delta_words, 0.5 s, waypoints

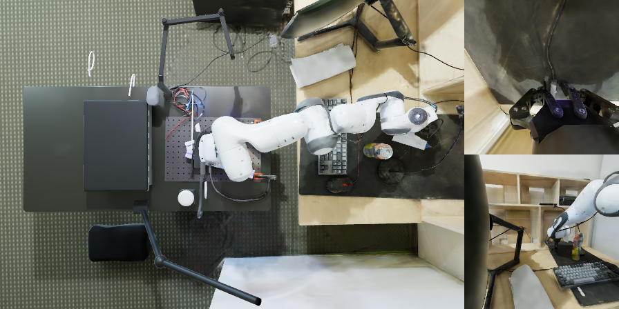R 834 1921 133, 33 94 -5, -88 33 34, 42. Camera 1945, 0 100 0, 100 0 0

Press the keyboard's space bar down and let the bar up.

R left 49 up 71 away 47 tipright 1 close 5
